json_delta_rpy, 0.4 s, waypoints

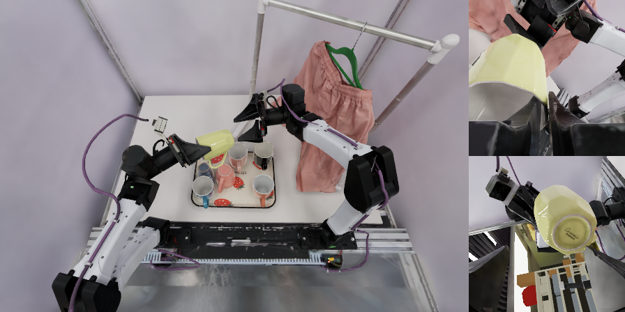R 300 18 308, -6 99 -12, -17 -13 -98, 83. L 222 121 313, 57 -82 7, -58 -34 74, 7. Camera -112 16 856, 49 3 -87, 1 -100 -3

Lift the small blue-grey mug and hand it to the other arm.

{"right": {"position": {"x": -8.3, "y": 28.5, "z": -40.4}, "rotation": {"roll": -16.1, "pitch": -11.1, "yaw": 3.4}, "grip": 0.80}, "left": {"position": {"x": 32.1, "y": 42.6, "z": -3.7}, "rotation": {"roll": 13.5, "pitch": 9.9, "yaw": 11.4}, "grip": 0.00}}
